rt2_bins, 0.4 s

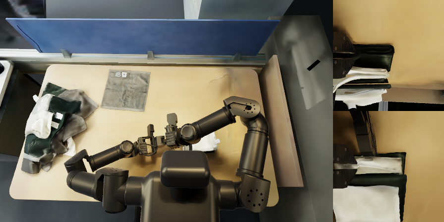R 249 -52 99, 4 -29 -96, 11 -95 30, 9. L 277 -34 31, 15 -89 -43, 7 -42 90, 9. Camera 25 49 1200, 36 1 -93, 2 -100 0

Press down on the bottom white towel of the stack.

0 128 127 132 133 129 128 255 129 123 128 126 127 128 255
